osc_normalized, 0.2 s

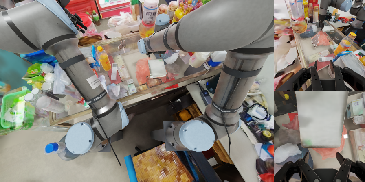R 596 -147 16, 0 0 -100, -8 100 0, 88. L 689 359 190, -20 -71 -67, -98 13 15, 42. Camera 8 11 737, 37 -1 -93, -2 -100 1

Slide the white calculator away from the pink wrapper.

[0.002, 0.001, -0.030, 0.000, 0.000, 0.000, -1.00, 0.000, 0.000, 0.000, 0.000, 0.000, 0.000, 0.05]
